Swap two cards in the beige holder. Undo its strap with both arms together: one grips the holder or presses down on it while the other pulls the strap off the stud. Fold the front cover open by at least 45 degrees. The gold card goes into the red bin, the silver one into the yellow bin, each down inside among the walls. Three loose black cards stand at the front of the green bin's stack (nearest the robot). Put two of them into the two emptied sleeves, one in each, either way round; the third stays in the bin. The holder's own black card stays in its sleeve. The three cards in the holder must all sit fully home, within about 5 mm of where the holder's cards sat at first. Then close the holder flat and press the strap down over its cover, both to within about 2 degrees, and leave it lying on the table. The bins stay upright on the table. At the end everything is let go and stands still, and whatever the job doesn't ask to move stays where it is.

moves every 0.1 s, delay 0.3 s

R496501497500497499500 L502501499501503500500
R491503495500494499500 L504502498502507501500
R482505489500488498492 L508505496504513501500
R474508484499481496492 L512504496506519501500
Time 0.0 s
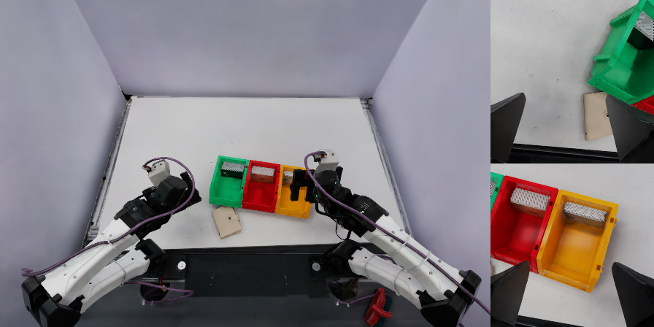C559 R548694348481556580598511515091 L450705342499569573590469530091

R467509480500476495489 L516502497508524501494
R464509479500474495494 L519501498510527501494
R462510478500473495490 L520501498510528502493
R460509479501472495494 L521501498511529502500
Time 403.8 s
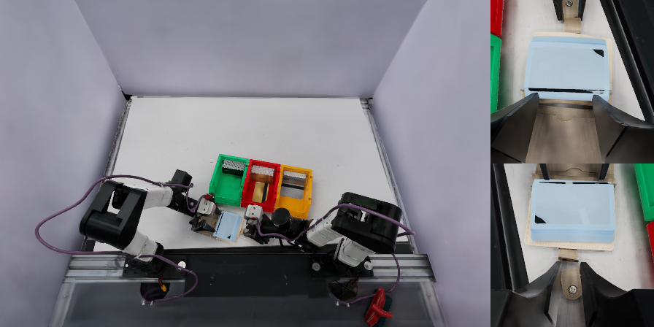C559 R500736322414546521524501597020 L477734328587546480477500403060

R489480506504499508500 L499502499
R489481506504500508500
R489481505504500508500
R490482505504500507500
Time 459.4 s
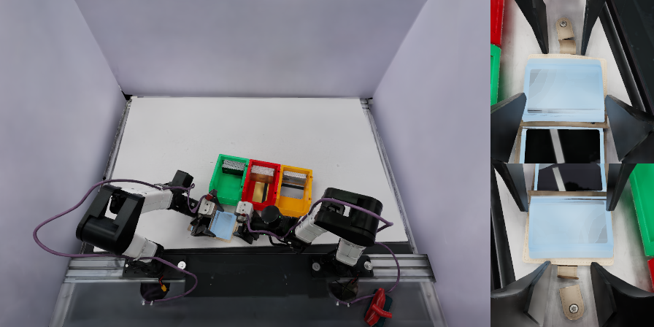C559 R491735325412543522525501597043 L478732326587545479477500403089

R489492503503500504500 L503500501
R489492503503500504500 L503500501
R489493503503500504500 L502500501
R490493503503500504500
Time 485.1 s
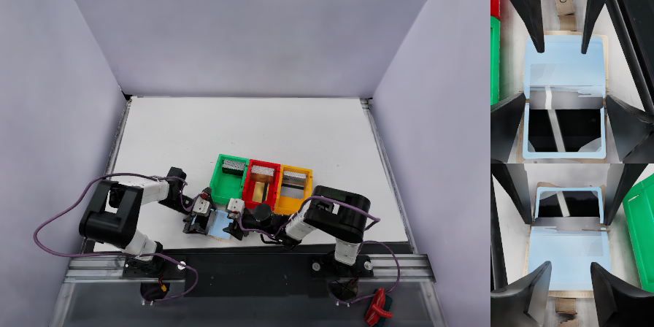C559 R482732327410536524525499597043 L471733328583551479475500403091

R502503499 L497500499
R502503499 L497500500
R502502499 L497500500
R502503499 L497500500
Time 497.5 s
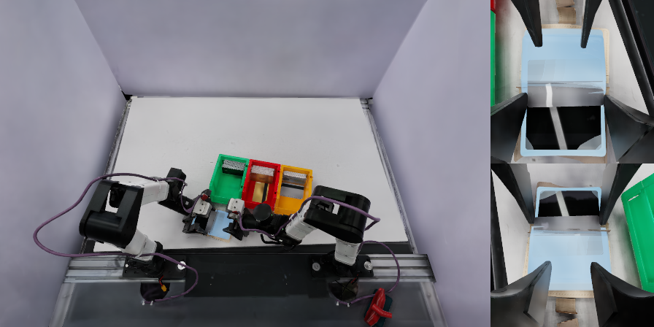C559 R482732327410536524525499597043 L470735328582554480476500403085

R502503500 L494499502
R502503500 L494499502
R501503499 L494500502
R501503499 L494500503
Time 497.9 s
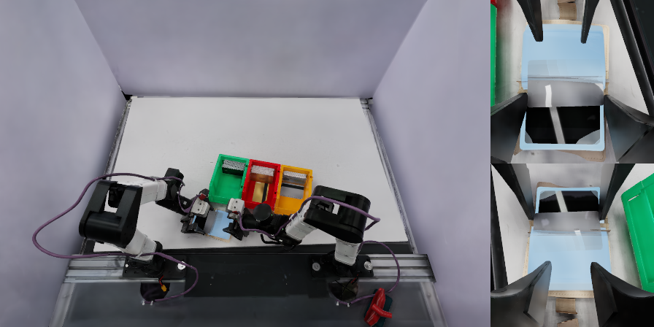C559 R482732327410536524525499597043 L468735329582554481477500403085

R502503499 L494501503
R502503499 L494501503
R502503500 L496502503
R502503499 L498502502
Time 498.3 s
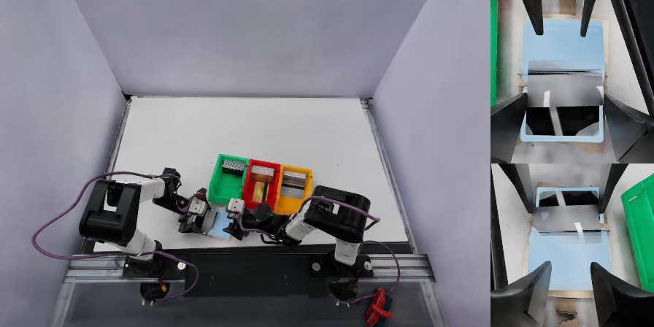C559 R482732327410536524525499597043 L466734329582554481477500403085

R502503499 L499502502
R501503499 L500502502
R501503500 L500502503
R502503500 L500502503
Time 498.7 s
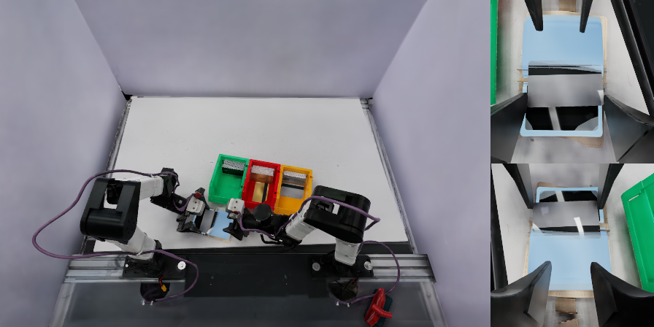C559 R482732327410536524525499597043 L465734329582553480477500403085

R502503500 L500502502
R501502499 L500502502
R501502499 L500502502
R501502499 L499501502
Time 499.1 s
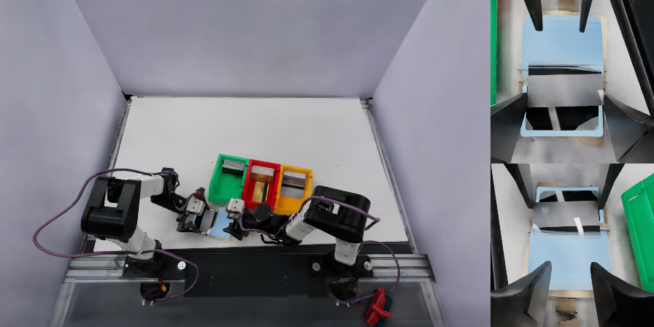C559 R482733327410536524525499597043 L465734329582553479476499403085

R501503500 L499501502
R501502500 L499501501
R501502500
R501502500
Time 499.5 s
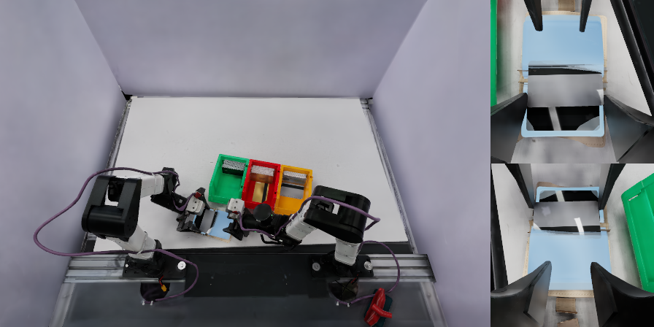C559 R482733327410536524525499597043 L465734329582553479475500403085

R501502499
R501502499
R501503499
R501503500
R501502500
R501502500
R501502500 L496501502
R501502500 L493501503
R501502500 L490500503
R501502499 L489500503
R501497499 L490498501
R501491499 L491496497
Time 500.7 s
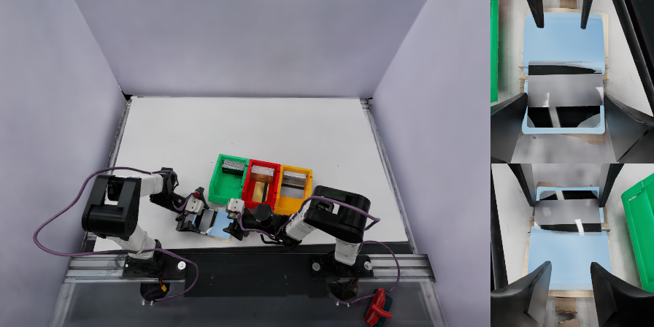C559 R482733327410536524525499597043 L464735331583553480477501403085

R501483500 L494491495497502500500
R500475500 L497486493496502500500
R498468501 L500483492496501500500
R494463503502500503500 L501480492496501499500
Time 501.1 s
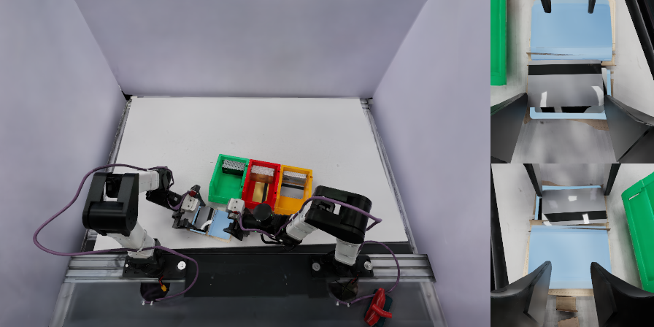C559 R483733327411538523525499597043 L460735333582554482477503403085

R489463505503500506500 L501478493496500499500
R481459508505500511500 L501477494496500499500
R478449510507500515500 L501477493496500499500
R478440511508500518500 L502476492496500499500
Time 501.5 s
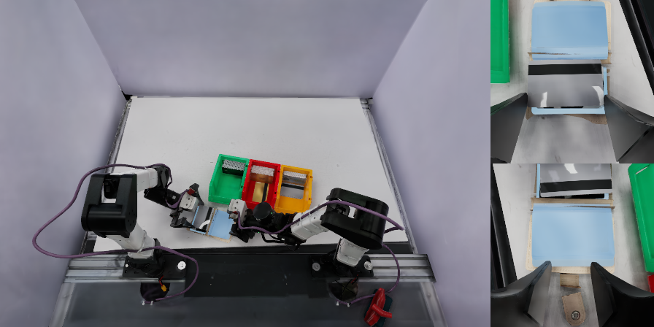C559 R490735324417552521525502597043 L460731333582554481475503403085

R485430510508500518500 L503473492496500499500
R490421508508500519500 L504471492496500499500
R488429507508500518500 L504477491496500499500
R495432506507500516500 L505477490496500499500
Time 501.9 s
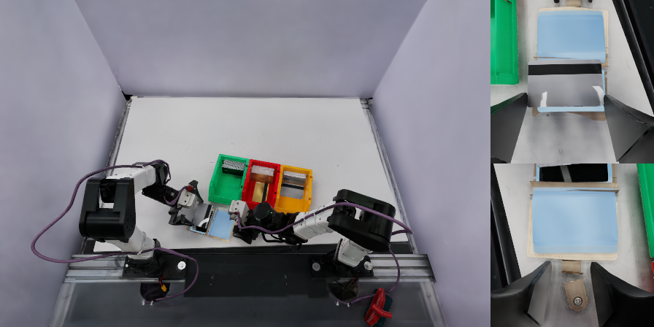C559 R491733323418554520525502597043 L460726333582554481475503403085

R501436504506499513500 L506476489495500499500
R499441504505499513500 L506478490495500499500
R498439506505499515500 L507475491495499499500
R497444507505499515500 L509474489494499499500
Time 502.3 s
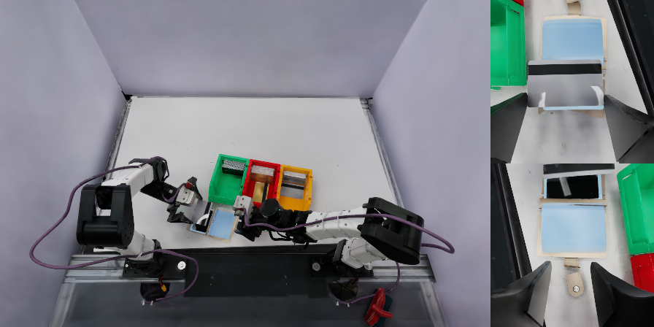C559 R494723323417551522526501597043 L460721333582555481475504403085

R497447508499504517500 L513471490494500499500
R495445509495508520500 L516470491494499498500
R494447510490511523500 L521474493493499495500
R496450511486513524500 L525477493491497492500
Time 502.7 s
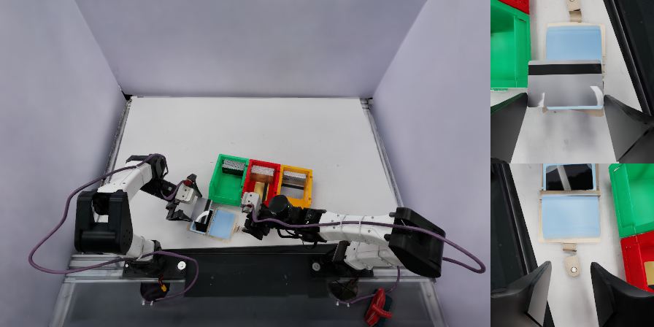C559 R501717323418552522528503596043 L461714333581556482475505403085

R498453512484514524500 L530481496491497489500
R499454511484514524500 L534482500493496488500
R499454511484514524500 L536484504495496487500
R500455511485514524500 L536485506496496486500
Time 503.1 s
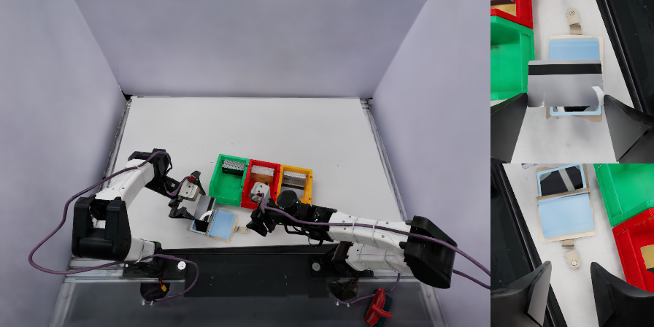C559 R505713325418550527542521589043 L465710332582554479475502403085

R500455512485514524496 L536487505496496486500
R501455512485514524500 L535489503495497486500
R501455512486514524500 L535489502495497486500
R501456512486514524500 L535487503495498485500
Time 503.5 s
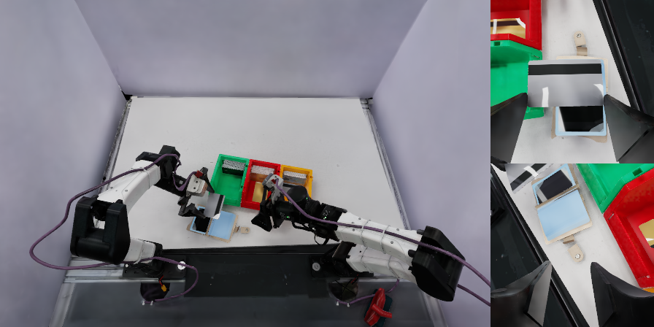C559 R509712327419549531553540575042 L472708335585548481477502403085

R502456512487513523500 L535487503495498485500
R503457513487513523500 L536486504496499485500
R503457513487513522500 L536485503496499485500
R504458512487513522500 L536484503497500485500
